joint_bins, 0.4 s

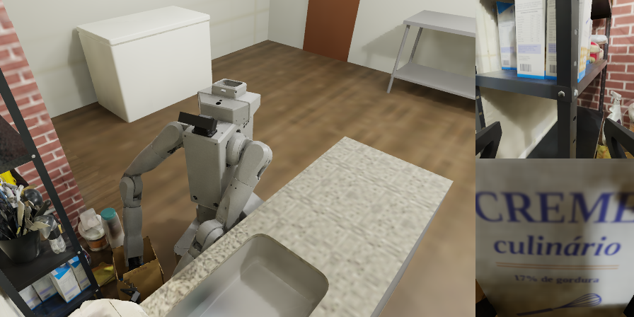R joints -28 -41 85 56 -34 -41 19, 352 -367 -357, -14 -10 -99, 75 -66 -4, 70. L joints 41 -12 -19 -8 19 -46 72, 638 -197 -8, 14 -97 21, -99 -15 -1, 89. Torso joints -599. Base. Camera 1119 634 1402, -72 -33 -61, -42 91 0

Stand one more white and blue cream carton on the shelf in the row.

120 123 138 136 115 127 123 113 128 128 128 128 128 128 128 252 128 128 128 128
